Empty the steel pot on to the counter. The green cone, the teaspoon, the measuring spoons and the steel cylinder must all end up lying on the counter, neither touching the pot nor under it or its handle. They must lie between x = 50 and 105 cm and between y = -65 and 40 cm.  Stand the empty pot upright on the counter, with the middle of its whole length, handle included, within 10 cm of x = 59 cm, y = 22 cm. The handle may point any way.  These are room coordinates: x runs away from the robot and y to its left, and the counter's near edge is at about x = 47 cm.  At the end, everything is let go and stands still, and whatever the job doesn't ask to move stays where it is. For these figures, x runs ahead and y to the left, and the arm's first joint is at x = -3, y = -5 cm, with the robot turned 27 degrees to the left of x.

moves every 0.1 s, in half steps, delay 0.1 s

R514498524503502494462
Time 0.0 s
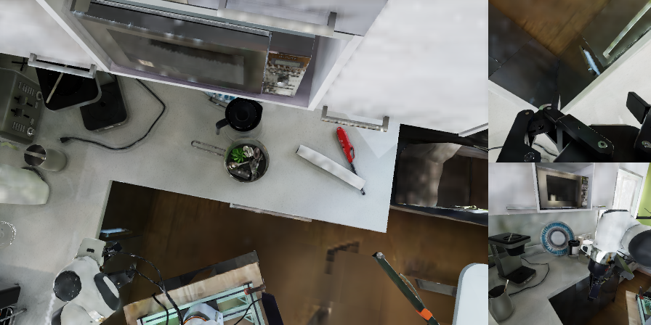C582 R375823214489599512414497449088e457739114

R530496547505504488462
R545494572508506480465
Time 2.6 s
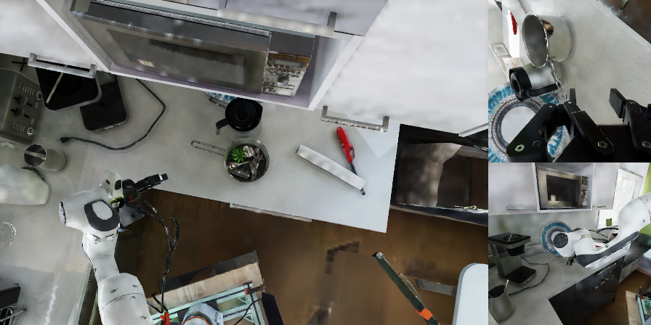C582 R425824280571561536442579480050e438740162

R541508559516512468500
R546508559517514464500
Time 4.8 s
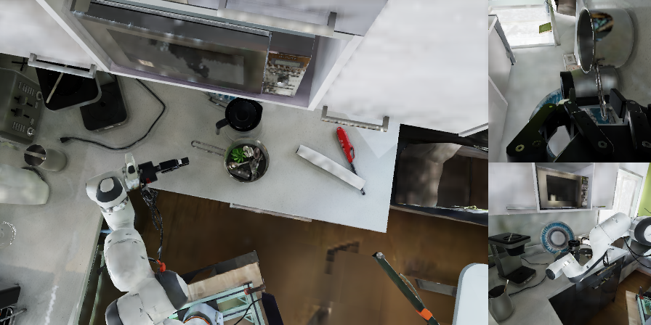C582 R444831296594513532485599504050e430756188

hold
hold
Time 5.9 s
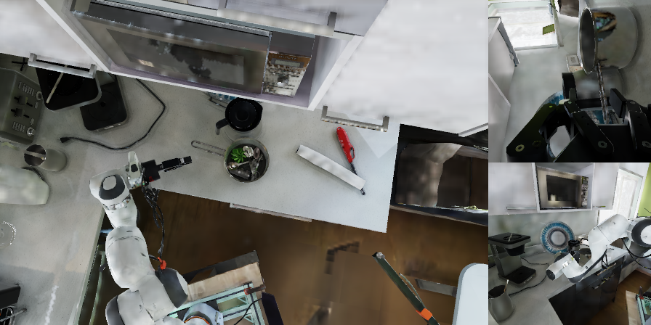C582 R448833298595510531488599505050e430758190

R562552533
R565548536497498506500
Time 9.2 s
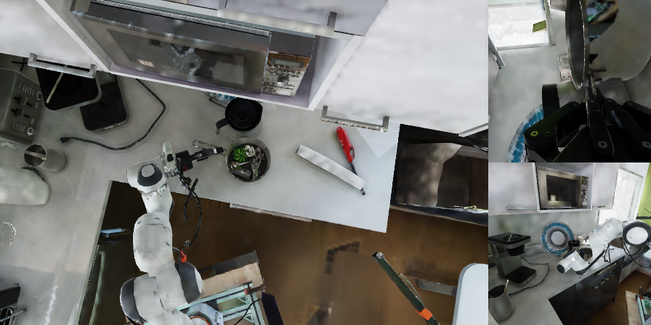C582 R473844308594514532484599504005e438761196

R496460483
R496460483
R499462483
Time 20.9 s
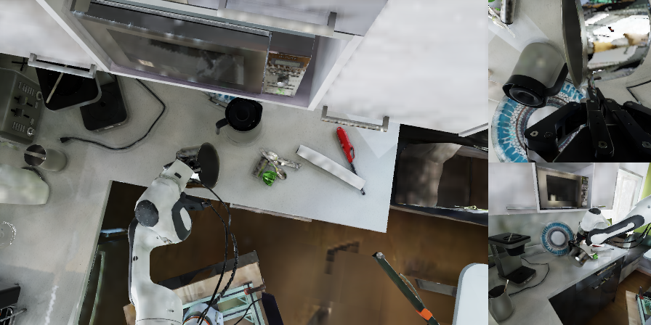C582 R446812294524581554404528501005e443736145

R440476524504492449496
R453474527504492455496
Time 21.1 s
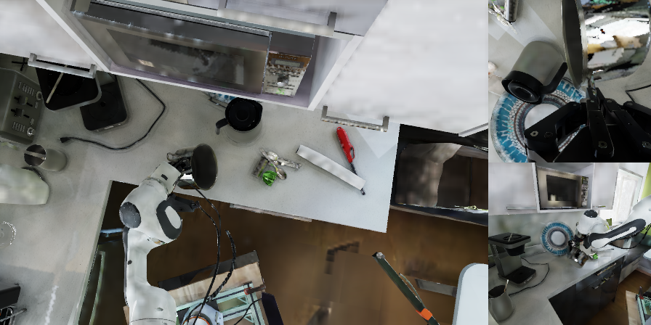C582 R441812293532578554407537501005e442736145

R442482536504492455496
R437486542505492450496
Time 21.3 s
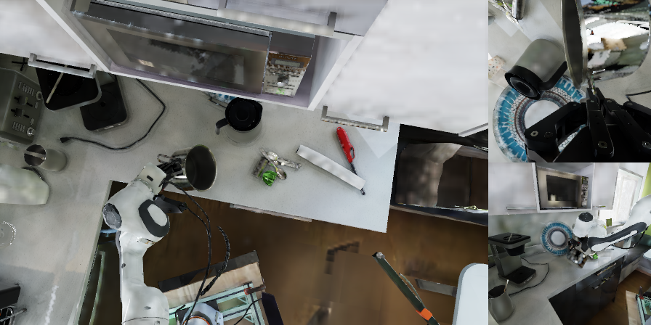C582 R436813293539575554411545502005e441736147

R451486542502492456496
R440492545504490455496
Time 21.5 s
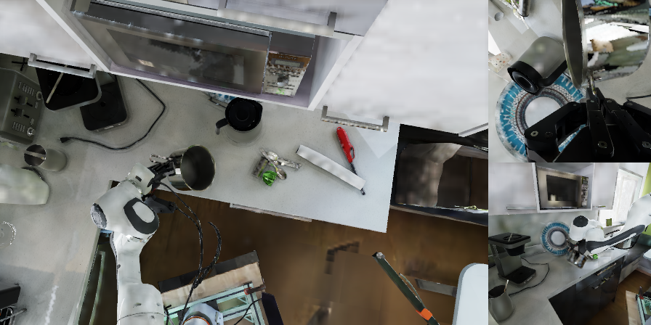C582 R433814293545571554415552502005e441737149

R433498547502490450496
R447492543502490456496
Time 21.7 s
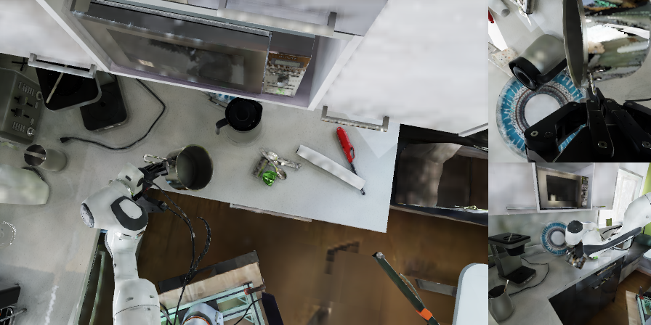C582 R428816293553566553421562502005e441738155

R438502544501490455496
R434506545502490450496
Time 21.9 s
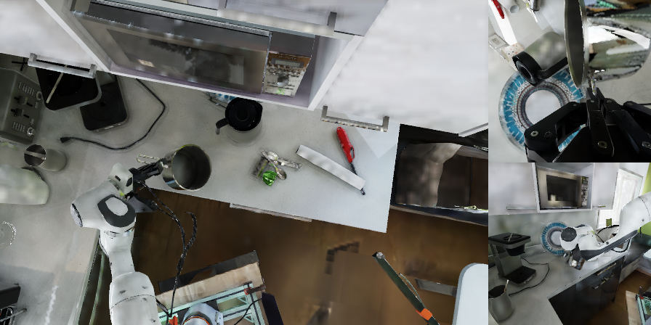C582 R423818294558562553427568502005e441739160

R433516547502490442496
R424526547502490439496
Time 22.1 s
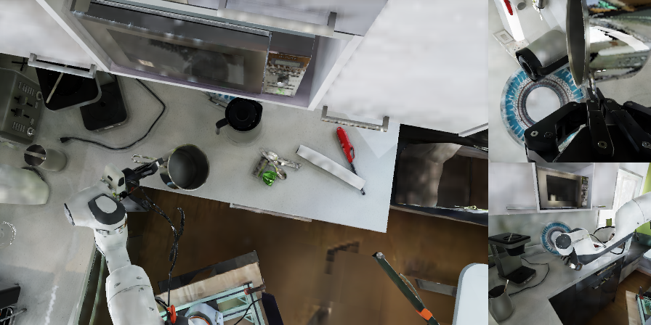C582 R420821294565554553435576502005e440742167

R427538547500492441496
R431544548500492441496
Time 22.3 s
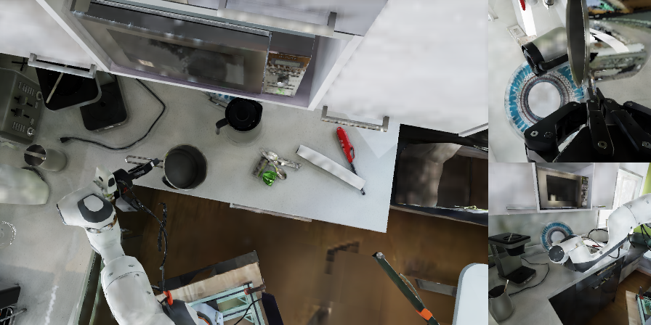C582 R415825294571546554445584501005e438746175

R441546546500494441496
R449546546500494441496
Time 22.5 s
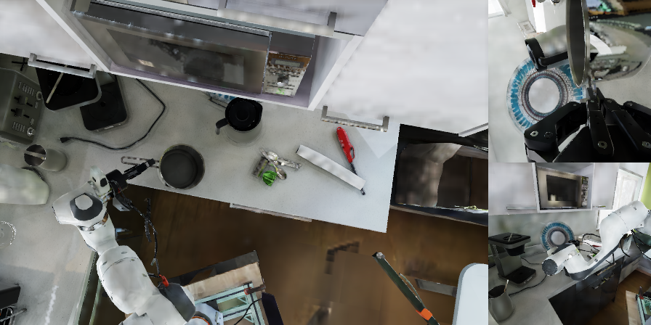C582 R410830295576537554455589501005e435751183

R463524543501494455496
R469516539501494457496
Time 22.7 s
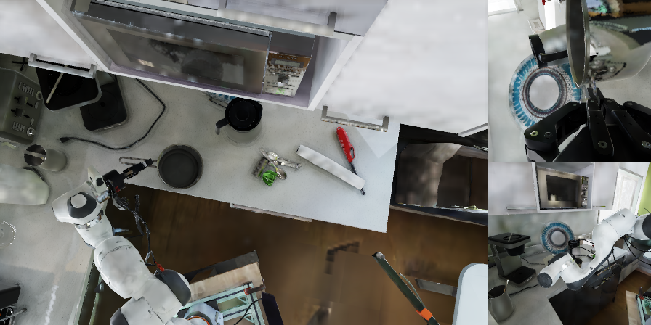C582 R409835295578531554463593500005e432755188

R472510537501494463496
R474510534500492465496
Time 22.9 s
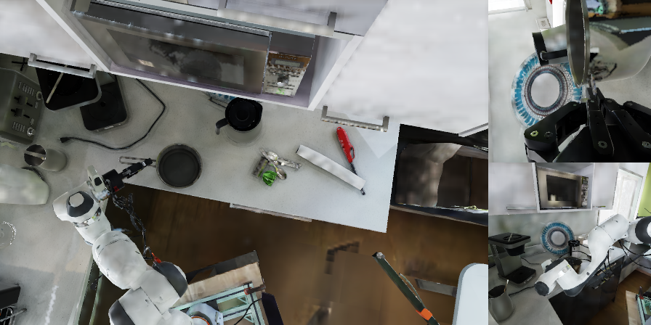C582 R407838296581525553470595501005e429760192

R474514531499492469496
R477514528498492473496
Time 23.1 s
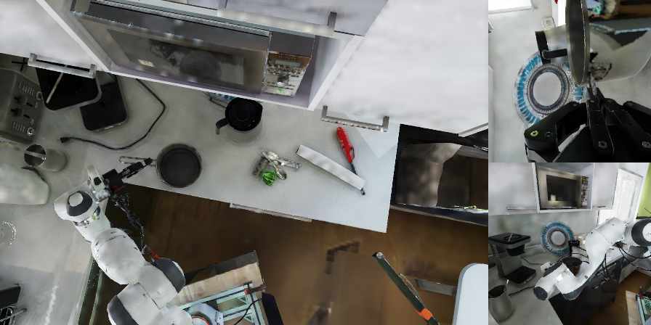C582 R407840297582520553475597502005e427763194

R478512526498492476496
R478514526498492479496
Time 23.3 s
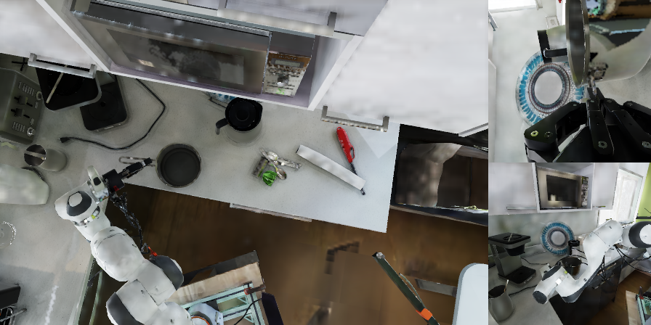C582 R406841297583518553478597502005e426764195

R481510526498492482496
R481512526496492483496
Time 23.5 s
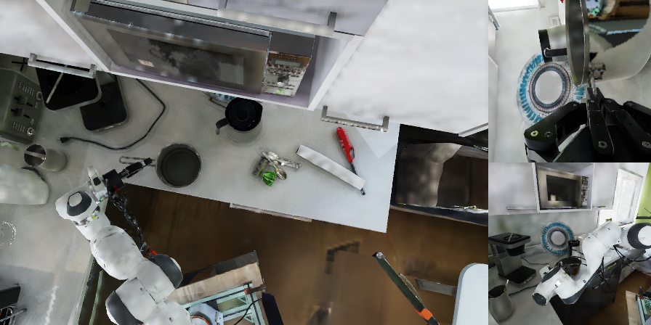C582 R406842297583517553479598502005e425765196

R483514525497492486496
R483518525497492486496
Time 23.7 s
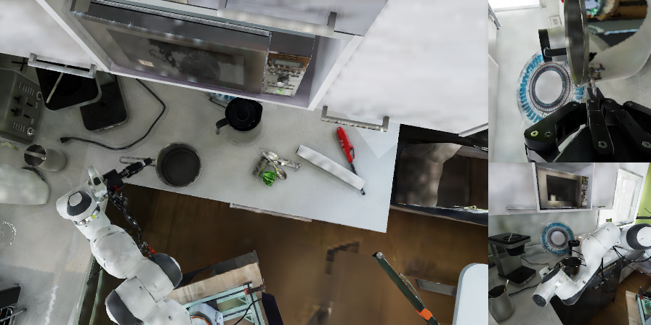C582 R406843297583516553480598502005e425766196

R482514522497492486496
R482512522497492486496
